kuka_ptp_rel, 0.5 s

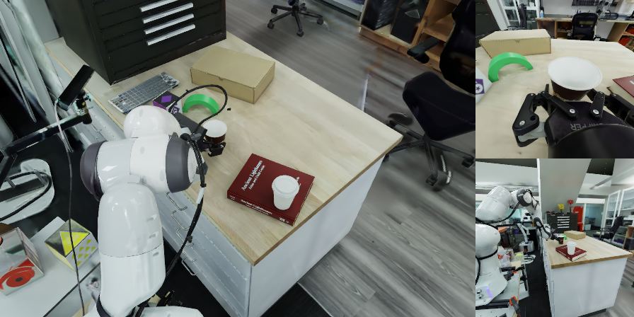R joints 41 37 -4 -104 -115 142 -37, 657 390 48, 91 -3 -42, -3 -100 0, 87. Camera -40 -262 1017, 52 41 -75, 62 -78 0

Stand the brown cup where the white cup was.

PTP_REL {A1 4.00, A2 -5.52, A3 -0.02, A4 -8.45, A5 1.13, A6 -3.37, A7 2.28}
GRIP(87.8)
